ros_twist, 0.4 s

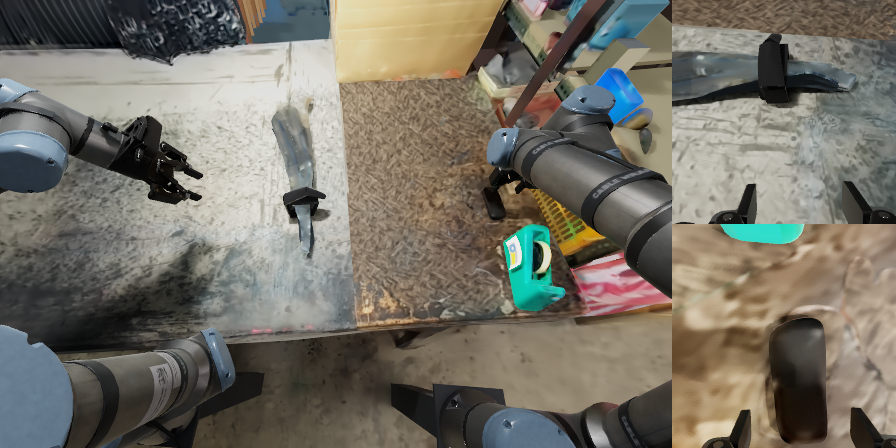R 595 -500 79, 0 0 -100, -5 100 0, 69. L 457 317 215, 12 -54 -83, -97 -23 0, 61. Camera 103 -35 761, 45 3 -89, 7 -100 0

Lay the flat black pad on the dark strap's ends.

right_twist: {linear: {x: -0.011, y: 0.002, z: -0.058}, angular: {x: 0.00, y: 0.00, z: 0.07}}
right_gripper: {position: 0.069}
left_twist: {linear: {x: 0.000, y: 0.000, z: 0.000}, angular: {x: 0.00, y: 0.00, z: 0.00}}
left_gripper: {position: 0.061}
